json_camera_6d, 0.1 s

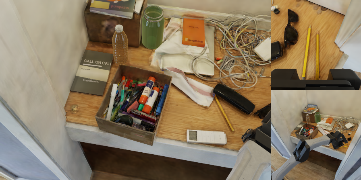R 388 184 836, 50 12 86, 42 83 -36, 19. Camera 816, 0 -54 -84
{"arm": {"position": [0.388, 0.184, 0.836], "rotation": [0.757, -0.540, -0.367, 0.417, 0.833, -0.364], "gripper": 0.019}}

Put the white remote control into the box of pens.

{"arm": {"position": [0.392, 0.172, 0.817], "rotation": [0.742, -0.543, -0.393, 0.418, 0.834, -0.361], "gripper": 0.019}}
